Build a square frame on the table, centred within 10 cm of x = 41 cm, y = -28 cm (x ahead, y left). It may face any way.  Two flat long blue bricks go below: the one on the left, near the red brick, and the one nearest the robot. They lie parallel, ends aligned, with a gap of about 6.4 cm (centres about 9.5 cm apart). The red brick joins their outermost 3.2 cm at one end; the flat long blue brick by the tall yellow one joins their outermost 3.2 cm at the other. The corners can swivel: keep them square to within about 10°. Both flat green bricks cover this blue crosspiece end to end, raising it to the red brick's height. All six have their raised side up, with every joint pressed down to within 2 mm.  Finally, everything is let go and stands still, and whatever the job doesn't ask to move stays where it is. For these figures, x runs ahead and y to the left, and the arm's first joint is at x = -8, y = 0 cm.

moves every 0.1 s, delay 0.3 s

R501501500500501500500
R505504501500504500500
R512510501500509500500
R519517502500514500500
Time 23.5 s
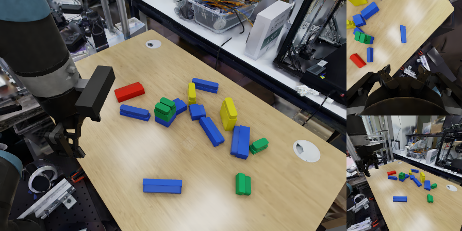C552 R453593307500600498487498401085

R526525503500520500500
R533533503500526500500
R538540503500531500500
R542547503500536500500
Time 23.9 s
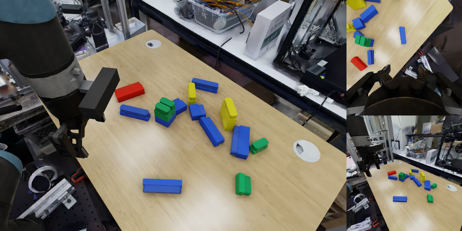C552 R456594308500600498481499402085

R544553503501540500500
R545559503501543501500
R544563502501546501500
R542567502501547501500
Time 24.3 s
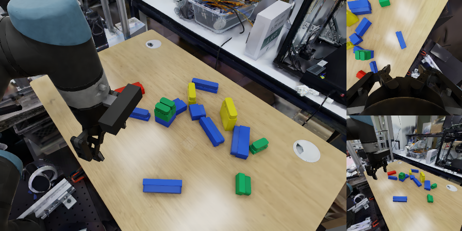C552 R465602309501600499459499409085

R540569501501547501500
R536570500500547501500
R532569499500546501500
R528567499500545501500
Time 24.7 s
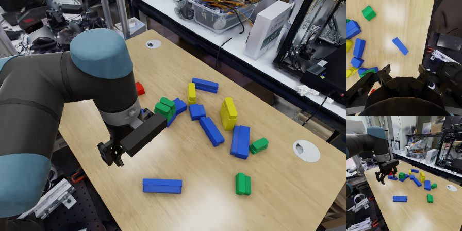C552 R476615310501600499428500430085

R524564498500542501500
R519560498500539501500
R515554498501535501500
R511547498501530501500
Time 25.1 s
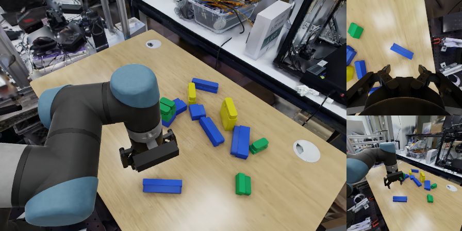C552 R485631310500600500407500462085

R507538498501524501500
R504529498500517501500
R501520499500511501500
R499513499500506501500
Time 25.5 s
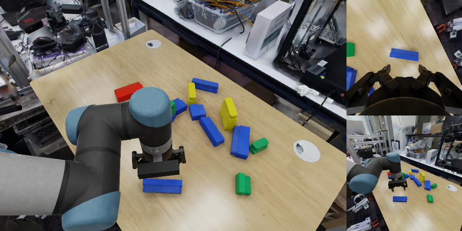C552 R490643310500600500400500491085

R498509499500503501500
R497506499
R497505499
R497504499
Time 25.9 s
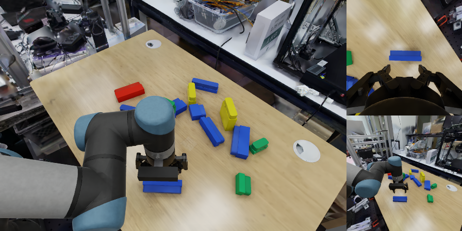C552 R491648310501600500400501502085

R497504499
R497503499
R498502500
hold
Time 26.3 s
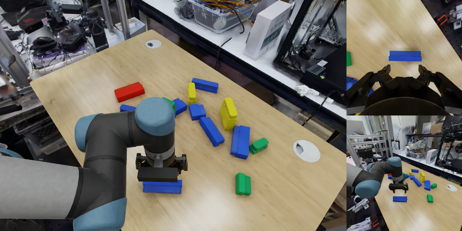C552 R491649310500600500400500503085

hold
hold
hold
hold
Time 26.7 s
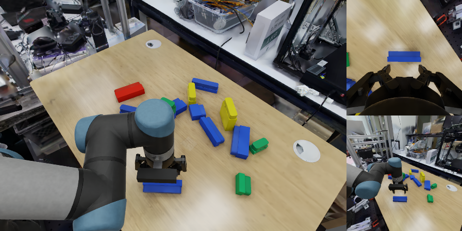C552 R490650310500600500400500503085

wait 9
R501503500
R501507500
R501512500
R500516499
R499518499
R498519499
R497520499
R497520499
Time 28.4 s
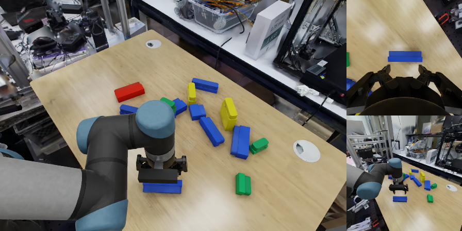C552 R491651310500600500400500503085

R497521499
R497520499
R497519499
R497518499
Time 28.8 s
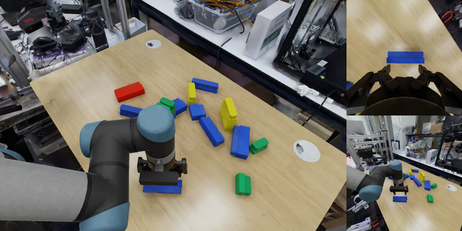C552 R491655310500600500400500503085

R497514500
R497511500
R497508505
R497506509
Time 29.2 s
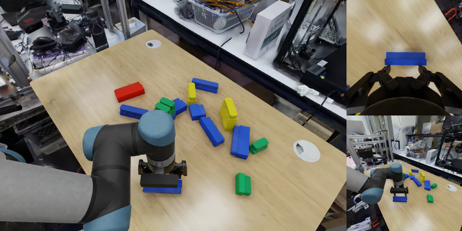C552 R491659310500600500400500503085

R496506512
R497505514
R497507511
R498509508
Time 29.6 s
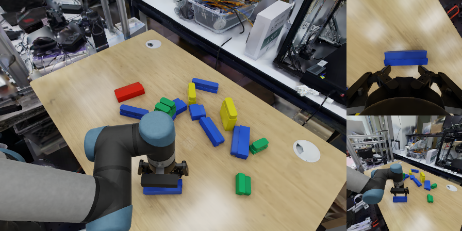C552 R491660311501600500400501503085

R498511505
R498513503
R498513501
R498514500
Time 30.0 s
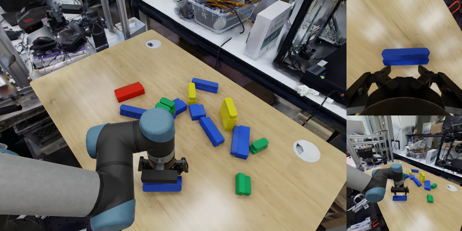C552 R491661314500600500400500503085

R497511500
R497509500
R497484500
R497460499
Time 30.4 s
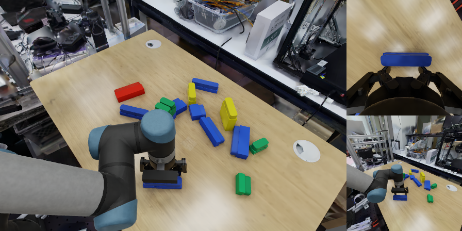C552 R491664314500600500400500503085

R496448485
R496443471
R496456471500478500466
R497470477500455500466
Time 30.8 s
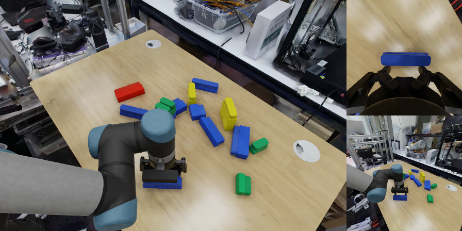C552 R491661314500600500400500503085

R498483485500434500466
R498491492500420500490
R499496496500413500477
R499498498500409500492
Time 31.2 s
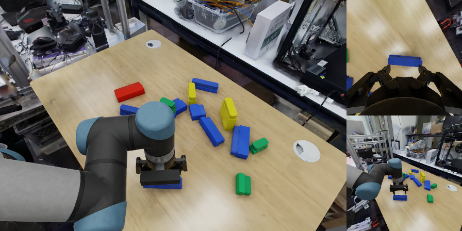C552 R491650308500600500401500488079

R499499498500406500500
R499499499500404500500
R499499499500424500500
R499499499500444500500
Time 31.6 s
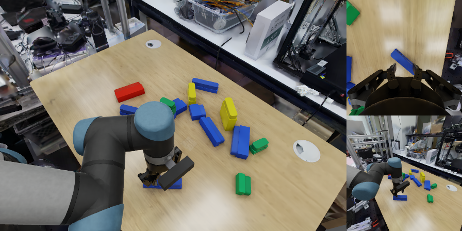C552 R491649307500600500429500430051

R499499499500463500500
R499499499500480500500
R499499499500490500500
R499499499500495500500
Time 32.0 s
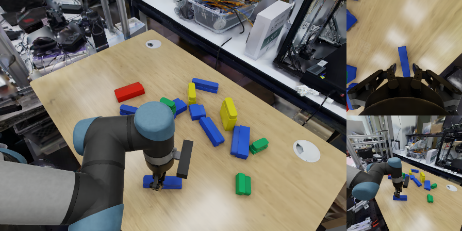C552 R491649307500600500483500401051

hold
hold
hold
hold
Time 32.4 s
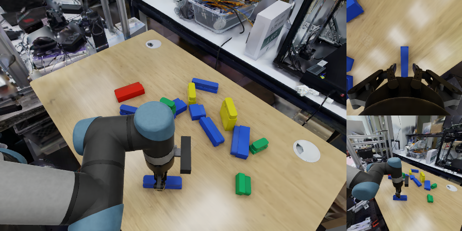C552 R491649307500600500496500400051

hold
hold
hold
R500516500
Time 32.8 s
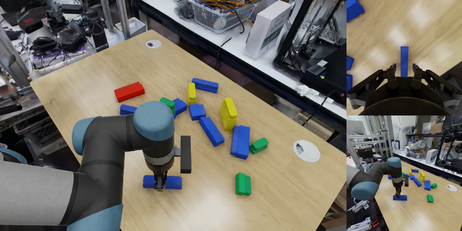C552 R491648307500600500497500400051

R500544501
R500557501
R500551501
R499537501
R499522501
R499512501
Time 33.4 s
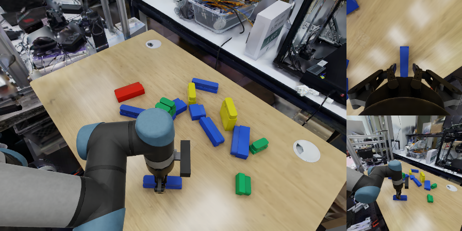C552 R491655307500600500497500400051

R500507501
R500504501
R500503501
hold
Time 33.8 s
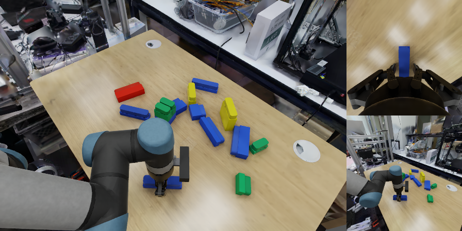C552 R490662307500600500496500400051

hold
hold
hold
hold
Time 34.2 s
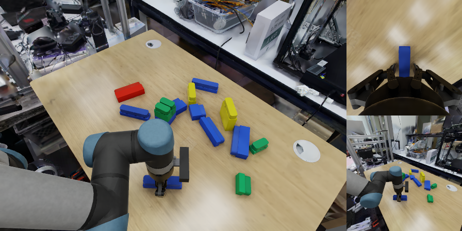C552 R490663307500600500497500400051

R500499500500501500460
R500499500500501500460
R500499500500500500460
hold
R500499500500500500460
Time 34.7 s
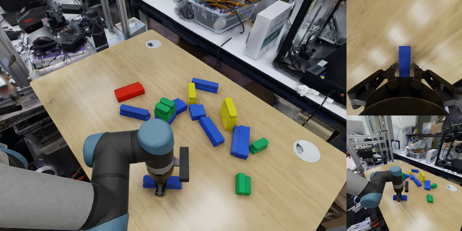C552 R490663307500600500497500400051

R501499500500500500471
R501499500500500500471
R501499500500500500471
hold
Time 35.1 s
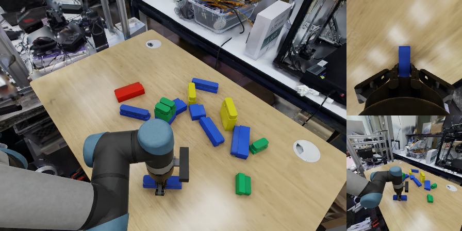C552 R490663307500600500496500400029

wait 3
R501484500
R500469500
R507456492
R514446484
R513457485
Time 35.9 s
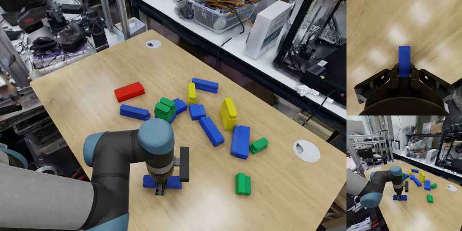C552 R490662307500600500496500400029

R511469487
R506482492
R503491495
R502496497
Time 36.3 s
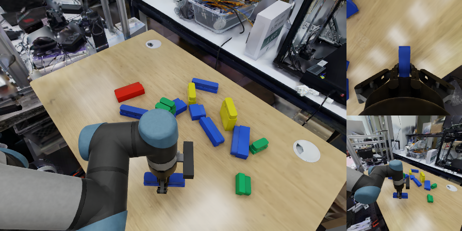C552 R493651305500600500496500400029

R501498498
hold
hold
hold
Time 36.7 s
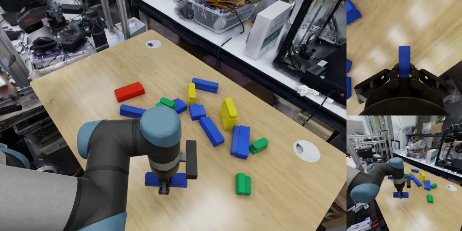C552 R494648304500600500496500400029

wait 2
R502502499500499500490
R507504495500495500490
R514507489500490500490
R523511480500484500490
R532515472500478500490
R538518464500474500490
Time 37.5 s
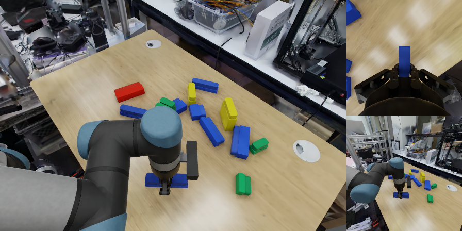C552 R494648303500600500498500400029

R542522458500470500490
R544524454500468500490
R543526451500467500490
R541526451500468500490
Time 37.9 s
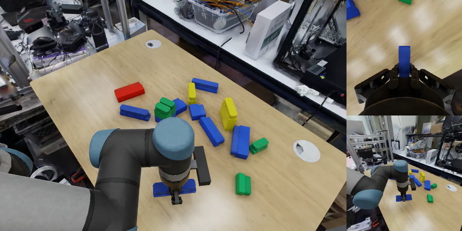C552 R501651297500600500514500401029

R536525454500471500490
R530522460500475500490
R522517470500482500490
R514512480500488500490
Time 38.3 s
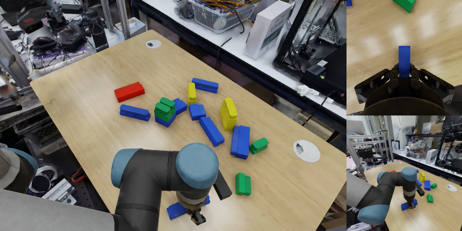C552 R511656286500600500540500408029

R508508489500493500490
R504505494500496500490
R503504497
R502503499
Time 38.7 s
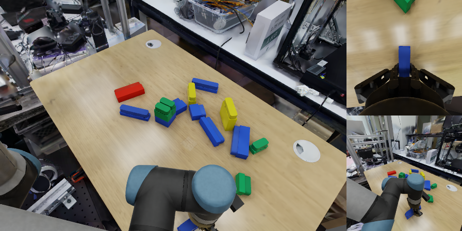C552 R517660278500600500555500416029

R501502499
hold
hold
hold
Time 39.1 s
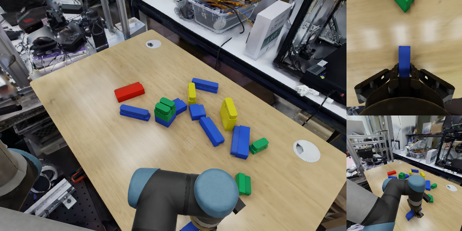C552 R518661277500600500557500418029

hold
R500504501
R500508501
R500508501500501500522
R499507501500501500522
R498505501500500500522
R497504501500500500522
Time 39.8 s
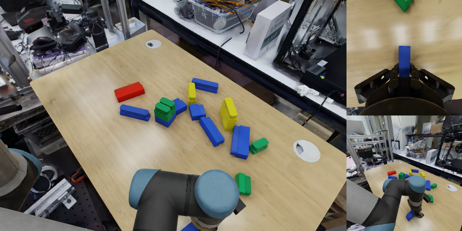C552 R519661277500600500557500418029

R497503501500500501520
R497502501500500501505
R497502501
R498501501
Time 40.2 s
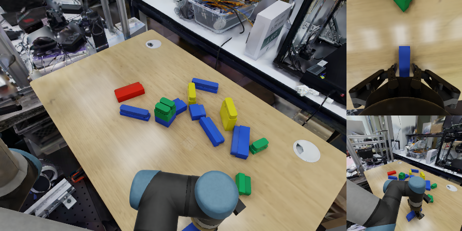C552 R519662277501600500557500418049

R498501501
hold
hold
hold
hold
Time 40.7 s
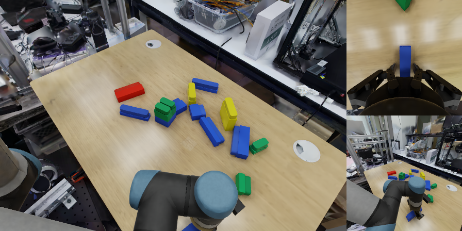C552 R518663277500600500557500418051

R500481500
R501463499
R495446510
R490433521
R491444520
R494459516
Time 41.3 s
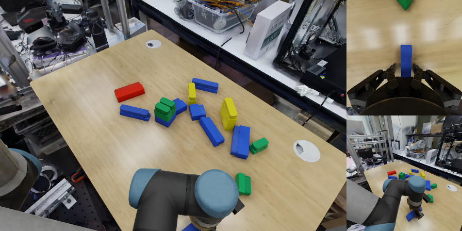C552 R518660278499600500557501418051

R497474510
R500484505
R502490502
R503492501
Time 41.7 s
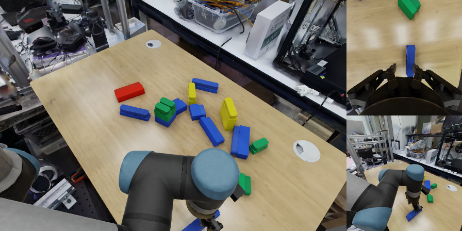C552 R515648282498600500557501418051

R503494500
R503496499
R502498499
hold
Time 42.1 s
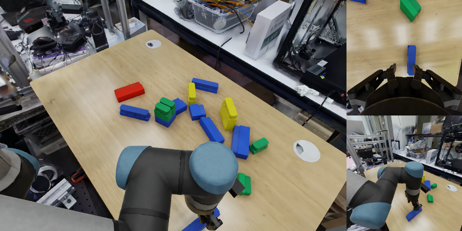C552 R515646283499600500557501418051

hold
hold
hold
hold
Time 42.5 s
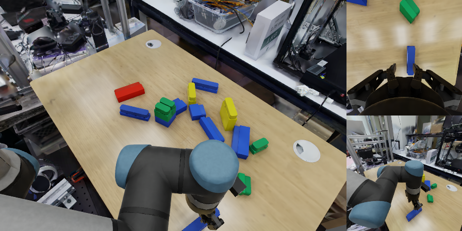C552 R515645283500600500557500417051

R500501502
R499501507500501500500
R498500516500503500500
R497499526500506500500
R496497538500509500500
R494496549500511500500
R491495559500513500500
R487494568500515500500
R483493576500517500500
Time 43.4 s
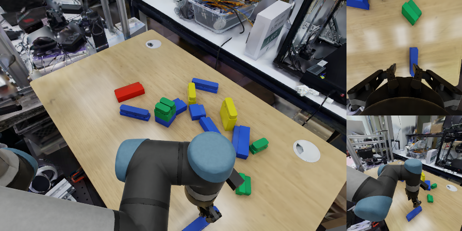C552 R515644288500600500553500415051

R478493583500519501500
R473492588500520501500
R467491592500521501500
R461491594500522501500
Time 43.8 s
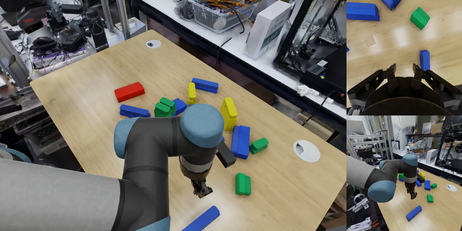C552 R512643303501600500543500409051

R456491595500523501500
R451491594500523501500
R446491593500523501500
R442492590500523501500
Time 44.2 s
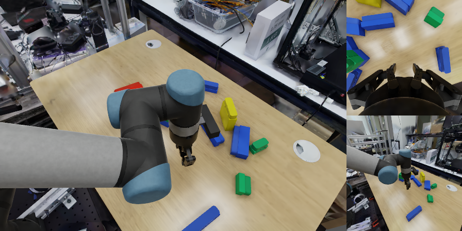C552 R505640324500600500526500404051

R439492586500523501500
R437492581500522501500
R436493575499521501500
R437493568499520501500
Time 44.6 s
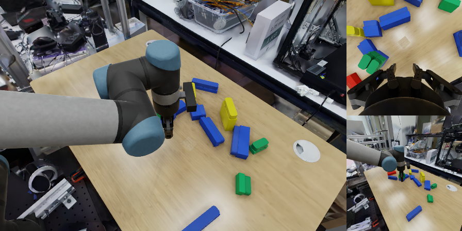C552 R493638346500600500507500400051

R439494561499518501500
R442495553499516501500
R448495546500514500500
R454496537500512500500
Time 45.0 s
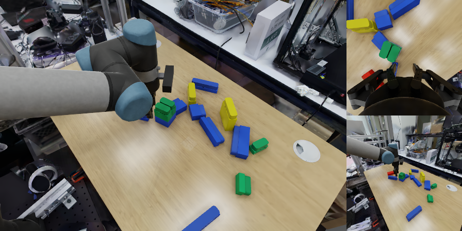C552 R478635364500600500489500401051

R463497529500510500500
R472498521499507501500
R482499513499505501500
R489500507
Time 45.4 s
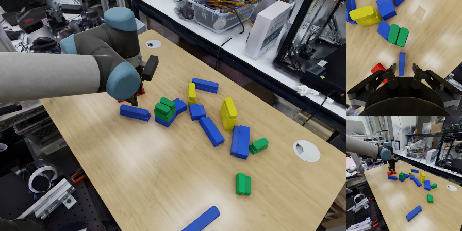C552 R465634376500600500477500403051

R494501504
R496502502
R497502501
R498502500
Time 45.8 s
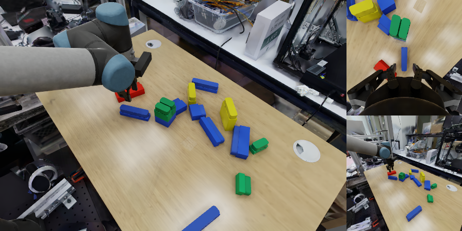C552 R460633379500600500473500404051

R498502500
hold
hold
hold
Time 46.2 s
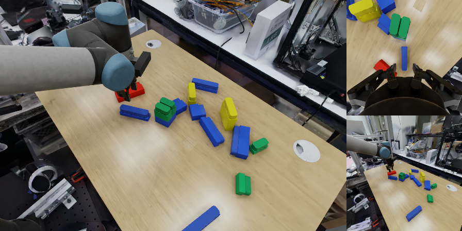C552 R459633380500600500472500404051

R501516501
R501544501
R501559500
R500553499
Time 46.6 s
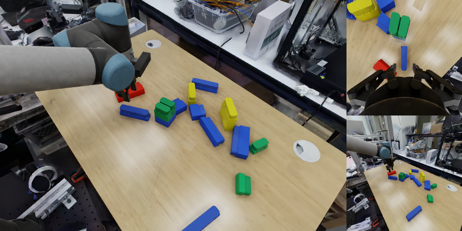C552 R459634380499600499472499404051

R499538498
R499523498
R499512498
R499506499
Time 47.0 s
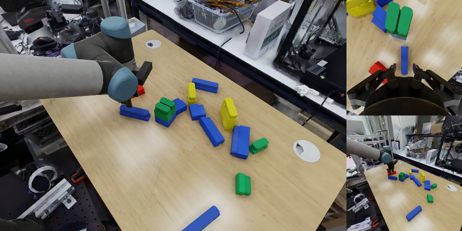C552 R460644380499600499472499404051

R500504499
R500502499
hold
hold
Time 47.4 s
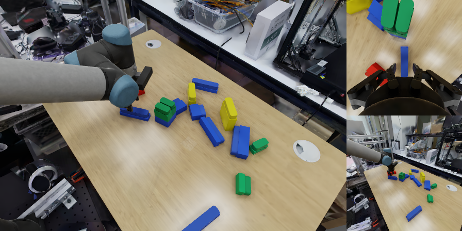C552 R459648380499600499472499404051

hold
hold
hold
R500514501
